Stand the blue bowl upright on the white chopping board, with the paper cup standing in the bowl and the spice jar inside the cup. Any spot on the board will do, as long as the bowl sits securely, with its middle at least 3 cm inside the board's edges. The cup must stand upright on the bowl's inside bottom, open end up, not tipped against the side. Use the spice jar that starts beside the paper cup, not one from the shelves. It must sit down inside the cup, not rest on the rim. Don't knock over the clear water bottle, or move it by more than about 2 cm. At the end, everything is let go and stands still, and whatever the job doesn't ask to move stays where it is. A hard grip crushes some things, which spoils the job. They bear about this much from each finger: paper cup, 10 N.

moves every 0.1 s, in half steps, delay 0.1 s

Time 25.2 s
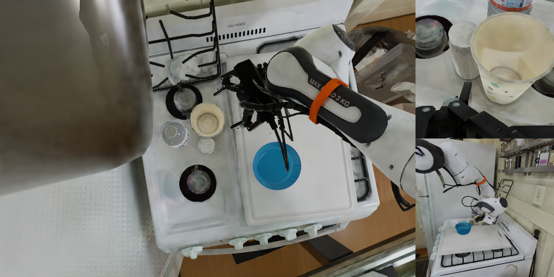C586 R506752283433567466455500589087e596640218

hold
R504498498
R504498498
R504498498
R504498498
R502500496
R502500496
R502500496
R487516489
R474528485
R466538482
R464542484
R466540486
R471536491
R477530495
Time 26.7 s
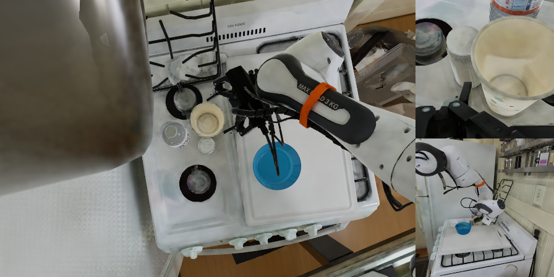C586 R501757279433566466455501589087e594642219

R482524498
R484520498
R484520498
R481522496
R483520496
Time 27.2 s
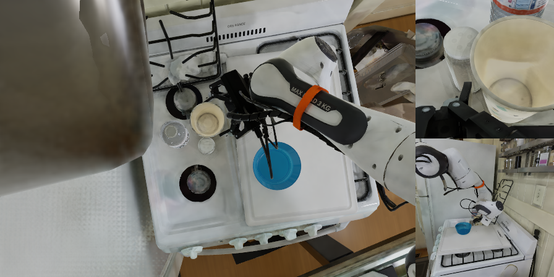C586 R499760278433566466455501589087e593643220

R486518498
R490514499
R492512501
R494510503
R494510503
R494510503
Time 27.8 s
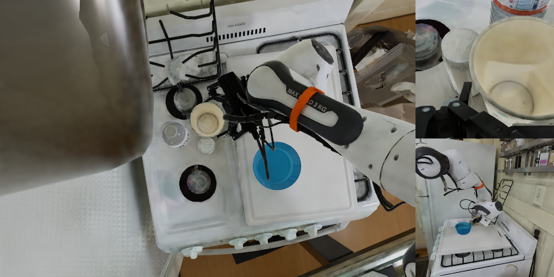C586 R497761277433566466455501589087e593644221

R496508502
R498506502
R502502504
R502500504
R502500504
